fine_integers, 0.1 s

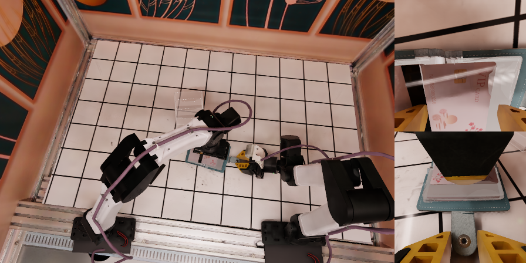R 234 -139 17, 20 88 -44, 97 -24 -3, 20. L 261 -42 24, -3 -11 -99, -24 -96 11, 58. Camera 17 12 868, 36 0 -93, 2 -100 1
23442,-13947,1676,-17498,-13526,-10679,2043,26100,-4228,2435,30087,-3698,-218,5776

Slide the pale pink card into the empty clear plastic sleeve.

23448,-13953,1669,-17489,-13517,-10698,1830,25930,-4879,2411,30053,-3990,-211,5720
